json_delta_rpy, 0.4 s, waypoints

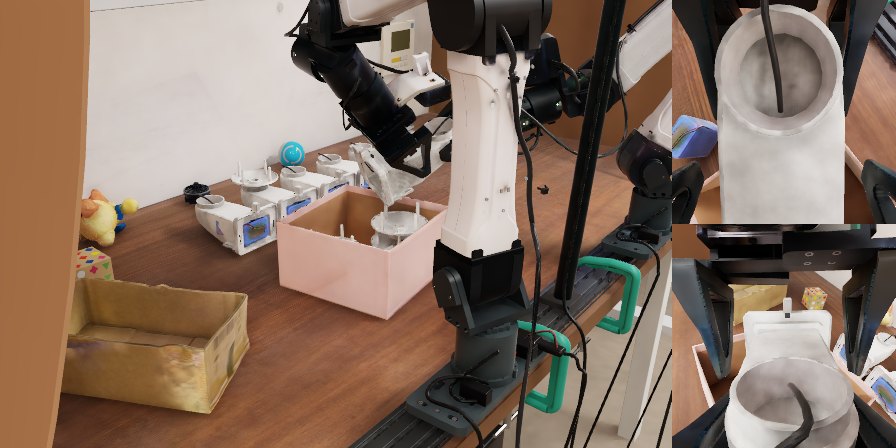R 227 8 196, 47 85 -22, 88 -44 17, 56. L 249 50 188, -13 -62 -77, -88 43 -20, 93. Camera -289 807 480, 61 -69 -40, -75 -66 -1

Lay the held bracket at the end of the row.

{"right": {"position": {"x": 0.2, "y": 0.1, "z": 0.1}, "grip": 0.16}, "left": {"position": {"x": -0.9, "y": -3.8, "z": -8.1}, "rotation": {"roll": 0.4, "pitch": 1.0, "yaw": 0.0}, "grip": 0.80}}
